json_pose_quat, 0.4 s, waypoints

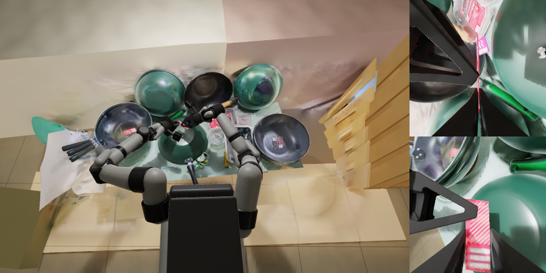R 503 88 185, 4 77 -63, 63 -51 -58, 28. L 511 123 184, 55 -61 -58, -39 43 -81, 1. Camera -157 -1 1313, 46 -2 -89, -2 -100 1
{"right": {"position": [0.503, 0.088, 0.185], "rotation": [0.396, -0.854, -0.296, -0.161], "gripper": 0.028}, "left": {"position": [0.511, 0.123, 0.184], "rotation": [0.163, -0.321, 0.829, -0.428], "gripper": 0.001}}

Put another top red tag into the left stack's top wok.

{"right": {"position": [0.503, 0.088, 0.184], "gripper": 0.043}, "left": {"gripper": 0.000}}
